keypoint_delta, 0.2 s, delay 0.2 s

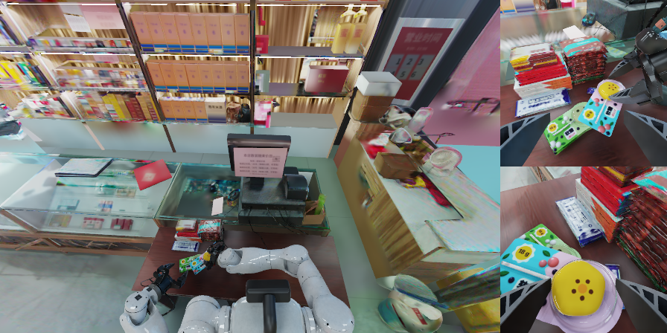R -238 1187 420, -61 71 36, 51 1 86, 67. L -361 1075 318, 31 59 75, 93 -1 -38, 90. Camera 1290, 0 72 70, 100 0 0

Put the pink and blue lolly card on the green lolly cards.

R481501501521501536479500466
